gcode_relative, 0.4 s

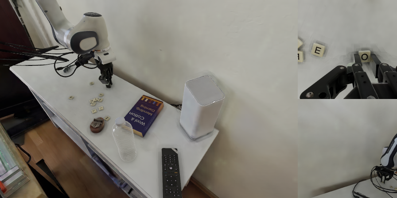R 537 7 14, -1 0 -100, 86 51 -1, 18. Camera 164 -610 563, 53 48 -70, 65 -76 -3

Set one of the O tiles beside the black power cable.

G91 G1 X-27.1 Y41.0 Z19.0 A-0.2 B-0.1 C12.0 S0.0
